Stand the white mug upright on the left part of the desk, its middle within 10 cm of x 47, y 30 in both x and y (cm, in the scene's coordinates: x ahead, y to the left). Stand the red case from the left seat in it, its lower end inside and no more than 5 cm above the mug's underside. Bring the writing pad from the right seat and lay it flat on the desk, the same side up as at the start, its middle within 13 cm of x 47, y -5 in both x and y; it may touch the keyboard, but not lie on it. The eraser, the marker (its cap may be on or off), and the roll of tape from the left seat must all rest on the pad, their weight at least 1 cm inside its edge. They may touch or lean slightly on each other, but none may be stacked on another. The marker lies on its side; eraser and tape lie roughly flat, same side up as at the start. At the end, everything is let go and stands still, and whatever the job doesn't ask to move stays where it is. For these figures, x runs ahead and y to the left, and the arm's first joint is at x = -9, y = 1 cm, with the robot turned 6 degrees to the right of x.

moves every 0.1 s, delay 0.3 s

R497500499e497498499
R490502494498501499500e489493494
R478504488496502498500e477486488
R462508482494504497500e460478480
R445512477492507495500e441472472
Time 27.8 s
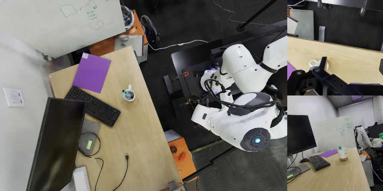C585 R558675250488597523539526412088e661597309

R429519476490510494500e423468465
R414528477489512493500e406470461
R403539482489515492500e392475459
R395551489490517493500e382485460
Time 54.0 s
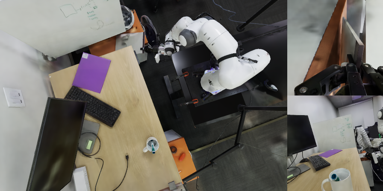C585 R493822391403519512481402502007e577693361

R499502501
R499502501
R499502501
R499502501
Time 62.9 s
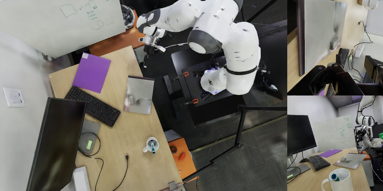C585 R500743318477546414504413452045e564616324

R513498505503501497500
R510504507502500496500
R506502506502500497500
R503500506
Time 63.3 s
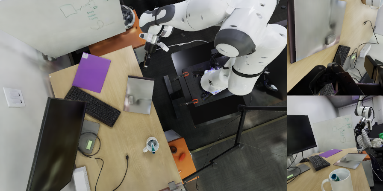C585 R501729315476557421504419441045e577601316

R500498504
R499497502
R498497501
R497497501
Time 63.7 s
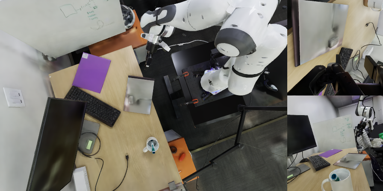C585 R504731317477558422502420440045e577601316

R498497500
R499499500
hold
hold
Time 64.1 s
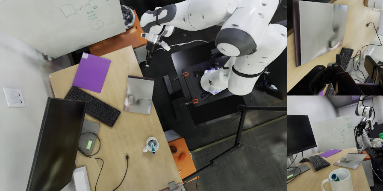C585 R504730317477559422502421439045e577601316

hold
R498502494501498500500e498501498
R493506480504492501500e494502491
R487511459509483504500e490503481
R479517433514473507500e485504469
R474522407518463512500e482505457
R474525385521454516500e482507446
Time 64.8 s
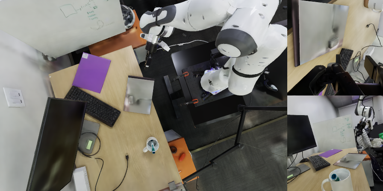C585 R503731315479560423504422438045e577600314

R478526367521448521500e484508438
R486521404515461516500e488508454
R493521396514459519500e491510451
R501519386512454523500e496511447
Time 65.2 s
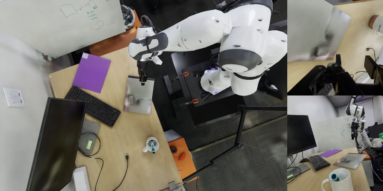C585 R496734287499572431534435432045e574601302

R510516362512447527500e502511439
R510514392508459521500e502510452
R521512383507459522500e507511450
R530509385505458523500e511511453
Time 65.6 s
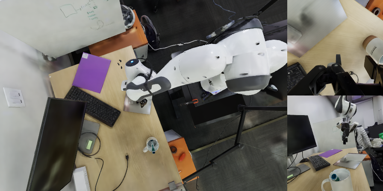C585 R494738250511583446573456447045e574601286

R540506379503455524500e515511453
R548503381501458523500e518511455
R546504401500465519500e516510462
R532506436500475513500e509509474
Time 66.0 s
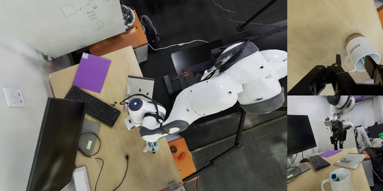C585 R503738211511590458596479482045e579603271

R513509472500485507500e501508486
R497511496500492503500
R491511506500495501500
R491511507500497501500
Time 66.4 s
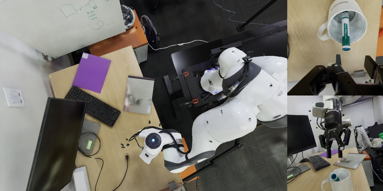C585 R518735179508592461599498514045e585604260

R494511505
R497511503
R498510502
R498507500
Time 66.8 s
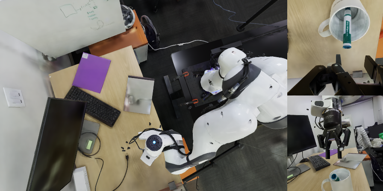C585 R518736179507592462599500517045e585604260

R499503499
R500500498
R501498498
R502497498
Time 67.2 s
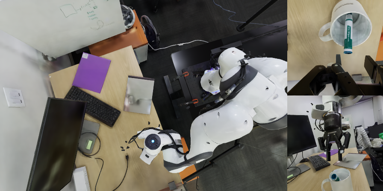C585 R517739180507592463598500519045e584605259

R502498499
R502498500
R501498501
R501498501
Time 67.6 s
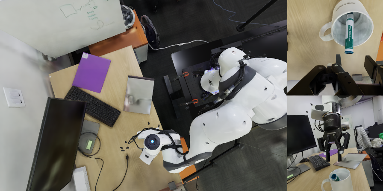C585 R517739179507592462598500520045e583606259

R501498501
R501498501
R501498501
R501499501500500500495
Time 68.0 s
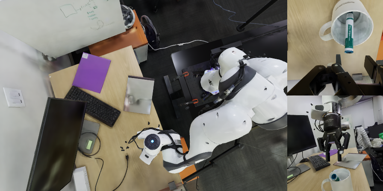C585 R517739179508592462598500519045e583606259

R502500500500500500495
R503514495500503500500
R504527489500505500500
R504537486501505500500
R503544485501503500500
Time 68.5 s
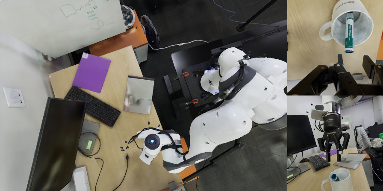C585 R517739179508592462598500519039e583606258

R499538487
R495529488
R493518491
R493511493
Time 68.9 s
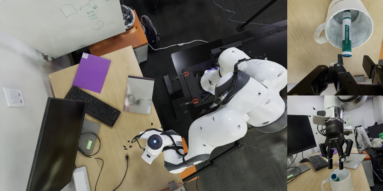C585 R519746176507592461599499515040e582609256

R494507494
R495506495
R496507496
R496508496
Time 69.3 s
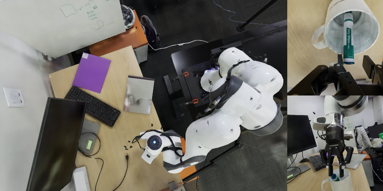C585 R519750175507592461599499515040e580613253

R497508496501500501460
R498507497501500501460
R499504498500500500463
R499501499500500500473
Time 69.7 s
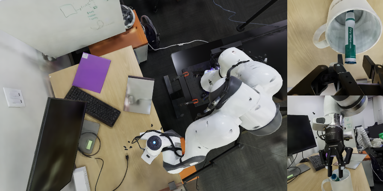C585 R519751174506592461599499515038e579613253

R500486496500500500481
R501472492500500500481
R502451489501500500481
R505434489
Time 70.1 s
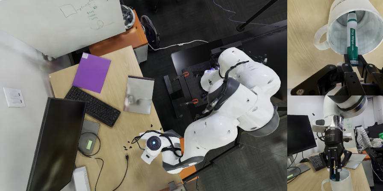C585 R518752173506592461599500514019e579614252

R509422491
R511417494502500498490
R511439502502501497490
R511464508503501497490
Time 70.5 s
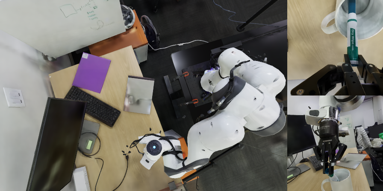C585 R516742168504591460599502515019e582611253

R511486514504501497490
R510500516505501497490
R510502515505501497490
R509500513505501497490
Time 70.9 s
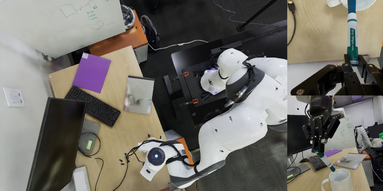C585 R516723164504590457599503515019e588604258

R508498509504501498490
R506495506
R504495503
R502496502
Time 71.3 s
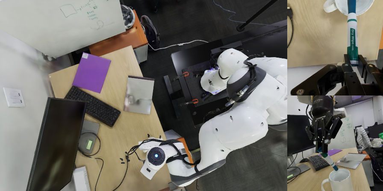C585 R517725167505592461599501515019e589603258

hold
hold
R499502499
R499502499
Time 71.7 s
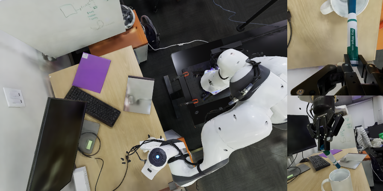C585 R519723168506592462599500514019e590602259

R499502499
R499501498
R499501498
R499501498
R499501498
R499501498
R499502502
R499503505502500500490
R497508519507500501490
R496512533511500501490
R495515544514500502490
R496515549515501502490
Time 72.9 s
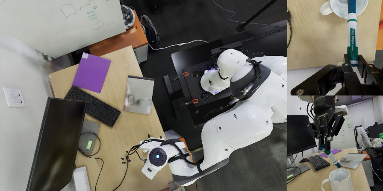C585 R519723169506593463599500514019e590602259

R497514550516501502490
R499512549516501502490
R500511548515500502490
R500511548514500502490
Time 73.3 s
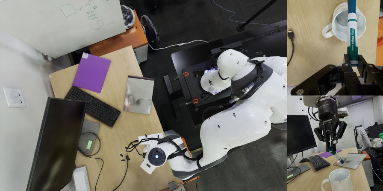C585 R516729181503597477599500515019e590602259

R500512548514501503490
R500512549514501503490
R500512548514501503490
R500514547513500502490
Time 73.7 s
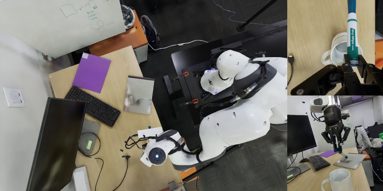C585 R514734195501600493599500516019e591602259

R499515546513500502490
R498517545513500503490
R497519544513500503490
R496521543512500503490
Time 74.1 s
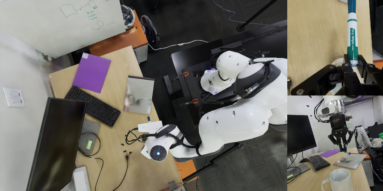C585 R513739210498600508599501516019e592601258

R496523542511500503490
R494524542511500503490
R493525541510500504490
R492526540509499504490
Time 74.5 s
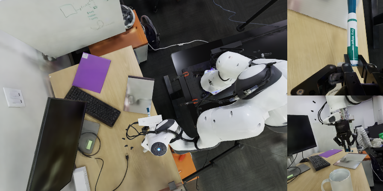C585 R513744224496598521599501517019e592602257

R491528539509499504490
R491529539508498504490
R490529538508498504490
R490531537507498504490
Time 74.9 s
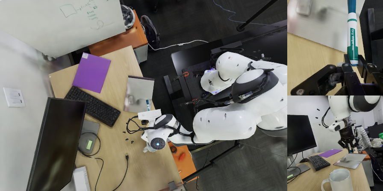C585 R512750237494594532598500518019e590605254

R490532537507498504490
R490532536506498504490
R490534536506498503490
R490535536505498503490
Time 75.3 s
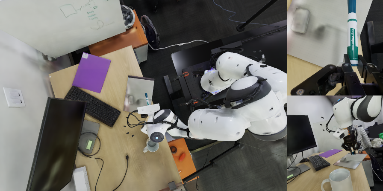C585 R510758250493591541598499519019e588610249

R490535535505498502490
R489534533504498502490
R489532530503498502490
R489527523502498502490
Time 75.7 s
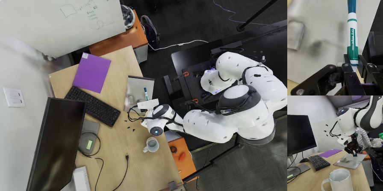C585 R509767261491588547598499521019e585617244

R489523517
R489517511501498501490
R489513507
R490509503
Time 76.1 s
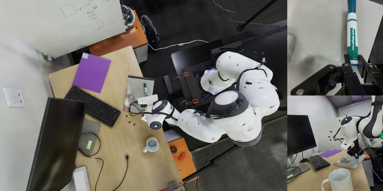C585 R509775271490585551598498522019e581624241

R491507500
R492506499
R493505499
R493505499498499501521
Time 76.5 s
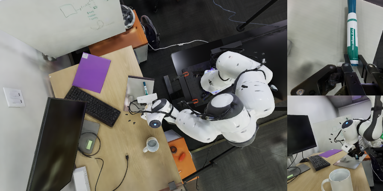C585 R508778273490584553597498522019e579628239

R493505500498499501521
R494505500498499501521
R496504500499499500513
R501495497498495498500
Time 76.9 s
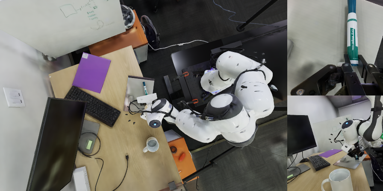C585 R507779273489584553597498523023e579628239

R505486493497491495500
R514474486495485492500
R523463482492481489500
R534461476490479488500
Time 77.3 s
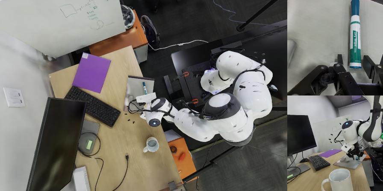C585 R505780274488585552597499525040e578628240

R542463471489478488500
R549471468489478488500
R552479468490478489500
R554487469490479491500
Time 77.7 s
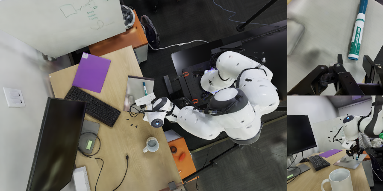C585 R507773269485588545590493543040e580621244

R553492470491480492500
R552497471491481493500
R551500472491482494500
R550503473491482495540
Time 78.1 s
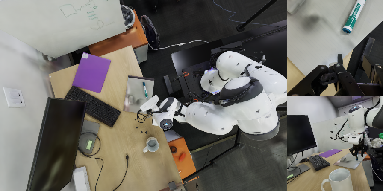C585 R519769258484593534577490563040e584612250

R549505475491483495540
R546506477492484496540
R536503485494488497535
R531502488495490497526
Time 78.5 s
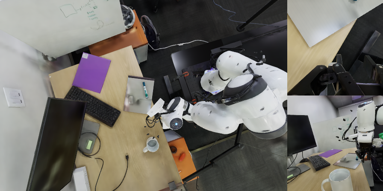C585 R531771249484596522564493576047e586609251

R526502491496491498516
R524503492496492498506
R522503494497493498500
R519504497498494498500
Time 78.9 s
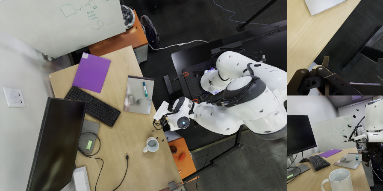C585 R541773242484598513554497584085e587609251

R516504498498494498500
R514504499498495499500
R513503500498496499500
R513503501499496499500
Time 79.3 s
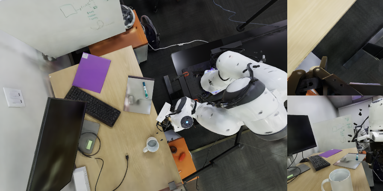C585 R545774239485599508549500587087e587610250

R513503501499496499500
R511502502500497499500
R509501504
R507501505
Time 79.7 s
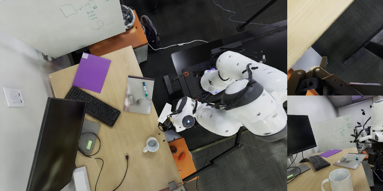C585 R548775237485599505546502589087e587611249

R506500505
R506500505
R506500505
R505500505
R503499503
R502499502
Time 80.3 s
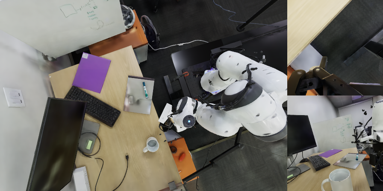C585 R549776237486599505544502590087e587611249

hold
hold
R498498500
R498498500
